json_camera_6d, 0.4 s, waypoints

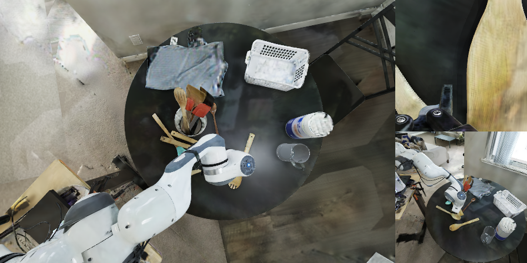R 64 115 976, -32 -1 95, 28 -96 8, 75. Camera 1005, 0 -8 -100
{"arm": {"position": [0.064, 0.115, 0.976], "rotation": [-0.906, -0.287, -0.312, 0.275, -0.958, 0.082], "gripper": 0.075}}

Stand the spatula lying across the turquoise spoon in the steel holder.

{"arm": {"position": [0.067, 0.109, 0.987], "rotation": [-0.900, -0.297, -0.319, 0.294, -0.954, 0.060], "gripper": 0.075}}
